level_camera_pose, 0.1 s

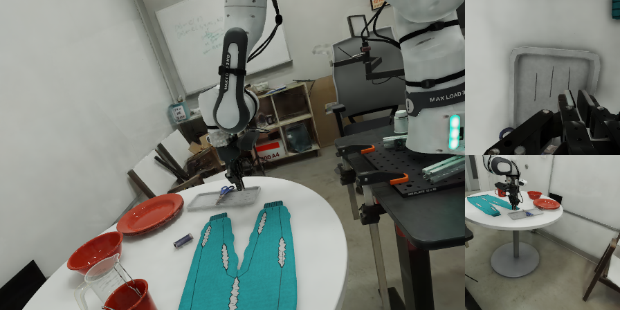R -94 384 843, 0 100 0, -29 0 -96, 12. Camera 439, -10 30 95, 95 30 0
R476596461500600500471500404012

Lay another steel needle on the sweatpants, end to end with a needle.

R477598461500600500471500404012
